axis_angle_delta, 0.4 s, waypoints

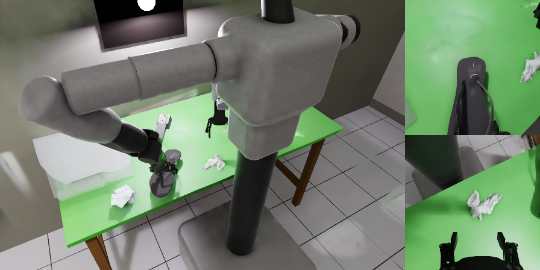R 222 4 99, -42 21 -89, 46 89 -1, 70. L 169 266 65, 34 -26 -90, -60 -80 0, 58. Camera -504 473 837, 67 -36 -65, -47 -88 1

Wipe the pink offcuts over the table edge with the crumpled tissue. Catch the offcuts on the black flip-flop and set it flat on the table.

right position: -0.1 0.3 0.2; rotation: 0.78 -0.12 0.61 0.6; gripper: 7.0
left position: 0.7 0.0 -1.1; rotation: -0.03 -0.78 0.63 0.4; gripper: 1.7
